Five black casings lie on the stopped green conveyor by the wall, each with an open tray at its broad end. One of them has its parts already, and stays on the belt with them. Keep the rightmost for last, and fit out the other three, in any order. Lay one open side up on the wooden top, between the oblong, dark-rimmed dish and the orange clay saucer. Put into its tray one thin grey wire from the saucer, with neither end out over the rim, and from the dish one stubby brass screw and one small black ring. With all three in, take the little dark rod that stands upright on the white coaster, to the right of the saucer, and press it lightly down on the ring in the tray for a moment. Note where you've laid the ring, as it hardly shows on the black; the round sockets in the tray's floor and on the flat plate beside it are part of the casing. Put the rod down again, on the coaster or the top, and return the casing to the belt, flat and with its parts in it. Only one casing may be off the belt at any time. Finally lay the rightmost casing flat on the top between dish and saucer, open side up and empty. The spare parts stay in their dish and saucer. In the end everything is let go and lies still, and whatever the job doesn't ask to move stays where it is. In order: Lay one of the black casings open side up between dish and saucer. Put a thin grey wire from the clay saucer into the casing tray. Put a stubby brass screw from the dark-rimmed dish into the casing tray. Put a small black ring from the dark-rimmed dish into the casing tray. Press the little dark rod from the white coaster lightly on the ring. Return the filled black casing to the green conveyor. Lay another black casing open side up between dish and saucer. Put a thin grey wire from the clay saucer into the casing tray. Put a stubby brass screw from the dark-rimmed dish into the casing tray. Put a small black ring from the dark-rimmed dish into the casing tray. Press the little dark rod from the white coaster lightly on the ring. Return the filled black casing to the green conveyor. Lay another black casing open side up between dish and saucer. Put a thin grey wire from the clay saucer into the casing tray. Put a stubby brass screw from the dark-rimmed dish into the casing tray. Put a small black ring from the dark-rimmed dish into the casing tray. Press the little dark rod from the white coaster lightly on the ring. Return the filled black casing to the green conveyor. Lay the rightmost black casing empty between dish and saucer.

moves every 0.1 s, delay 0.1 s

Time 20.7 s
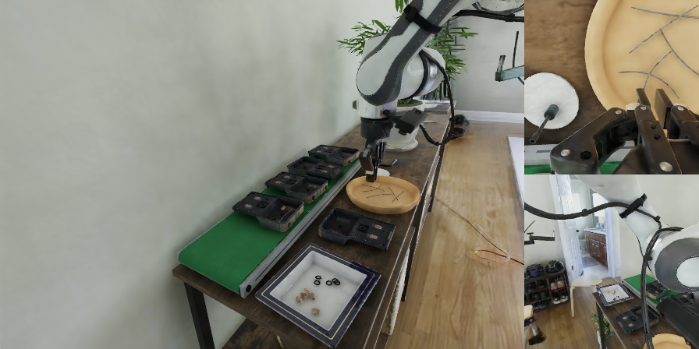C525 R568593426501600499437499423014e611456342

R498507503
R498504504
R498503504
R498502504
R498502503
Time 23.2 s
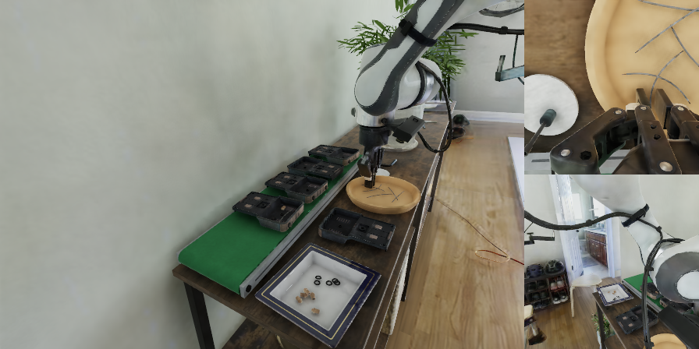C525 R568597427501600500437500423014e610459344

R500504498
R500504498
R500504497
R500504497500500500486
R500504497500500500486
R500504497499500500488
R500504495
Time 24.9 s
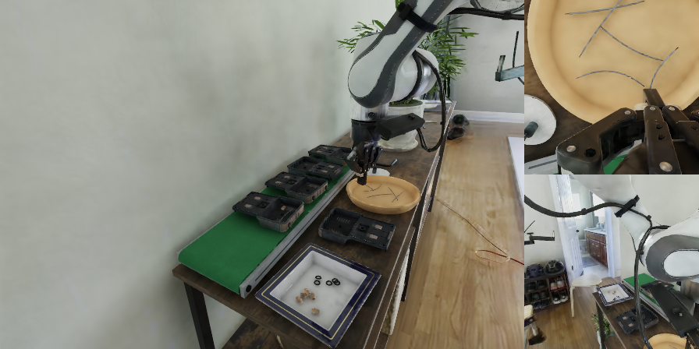C525 R560592421499600500418499443001e608455339

R459478428501561499499
R462478431501562499499
R470480442501554500499
R476481452501546500499
R489488470501531500499
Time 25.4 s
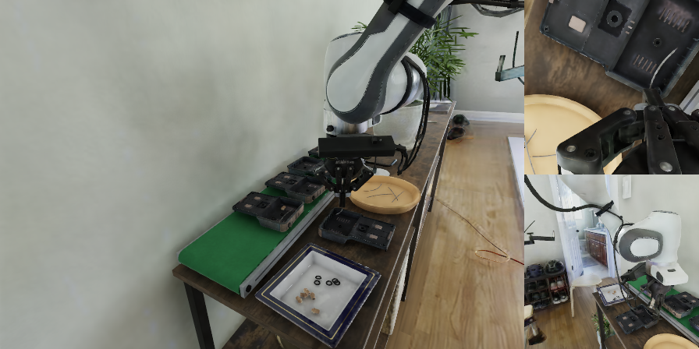C525 R539591392501600500402501519001e599452325

R497494484500520501499
R504493493500511501499
R506491499500506501499
R504489500501504500499
R502487499
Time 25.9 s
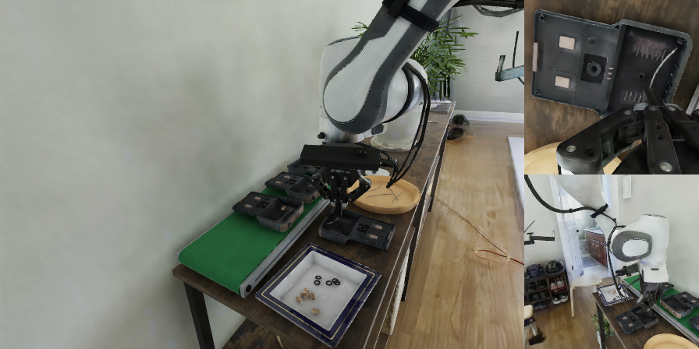C525 R537593387500600500408501539001e597451321

R501487499
R501487499
R501487498
R501489497
R502491496
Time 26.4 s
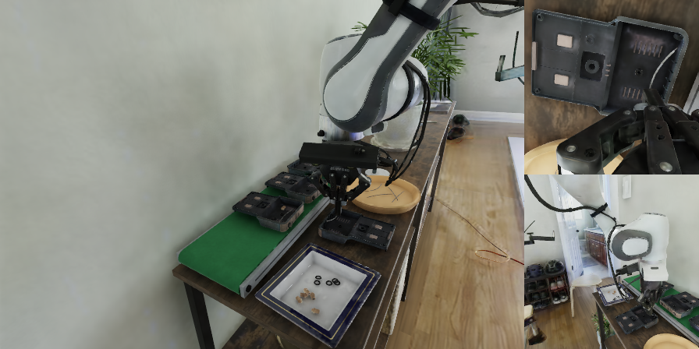C525 R536592387500600501409500541001e597451320

R503495496
R504498497
R503500498
R502501499
hold
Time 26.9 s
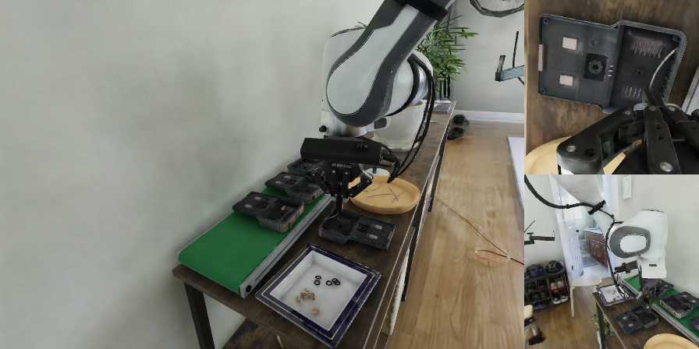C525 R537590386500600501409499542001e598449319

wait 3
R499500502
R499500502
R499500502
R499500502
R499500502
R498506501500503500499
R498512500500507500499
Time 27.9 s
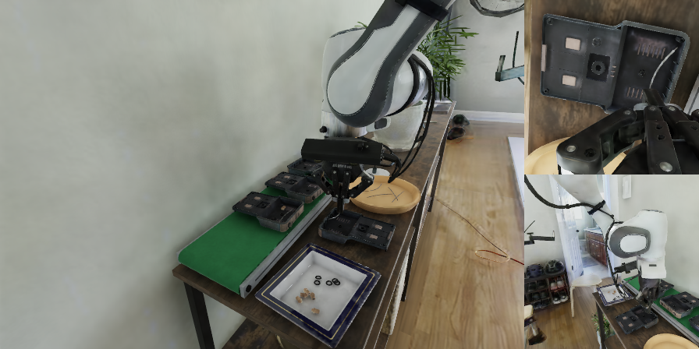C525 R537590386500600500409500541001e598450319

R498516500500508500499
R497519500500507501499
R496519500500505501499
R494517501500503502499
R492514502501502502499
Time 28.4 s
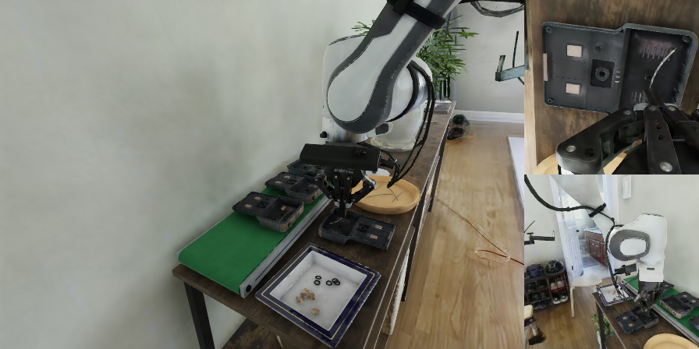C525 R539593385502600499412502547001e597451320

R491513503501502503499
R491511503501502503499
R491510503501501503499
R491509503501501503499
R491508503501501503499
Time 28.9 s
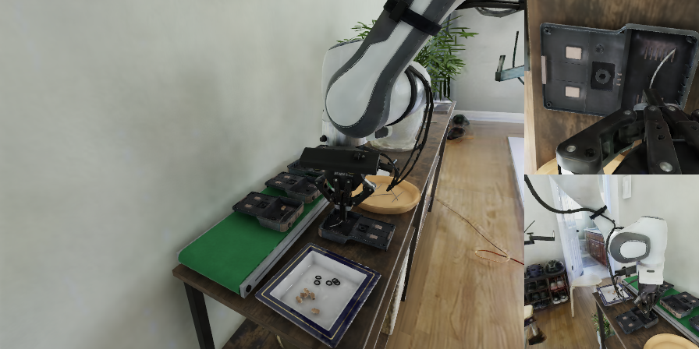C525 R539594385503600499412503548001e596452320

R491508503501501503499
R491508502501501503499
R493507502
R495506501
R498503502
hold
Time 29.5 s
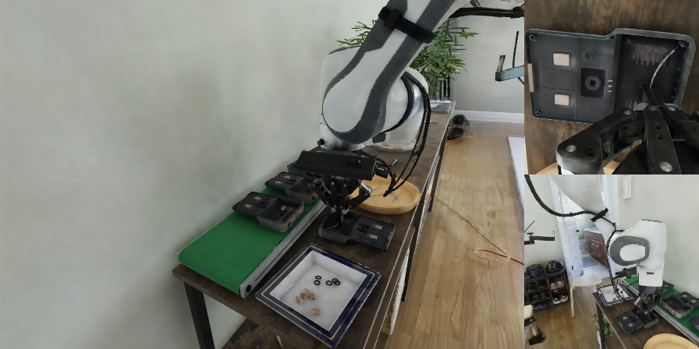C525 R537596386500600500413500549001e595453321

R500498501
R501498500
R501498499
R501499498
R501499498
